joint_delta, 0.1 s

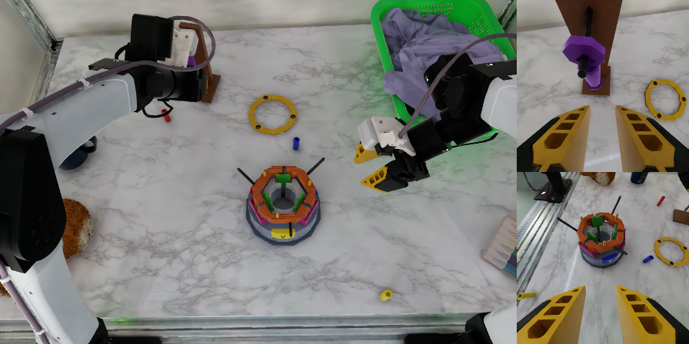R joints 8 99 71 -65 -48 -94, 282 -145 127, -11 74 -67, 99 15 1, 36. L joints -14 114 84 -19 0 -3, 511 173 99, 62 -17 -76, -21 -98 4, 30. Camera -4 8 696, 45 4 -89, -1 -100 -5

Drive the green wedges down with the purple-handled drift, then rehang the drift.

R500500500500500500499 L510514505533486508501
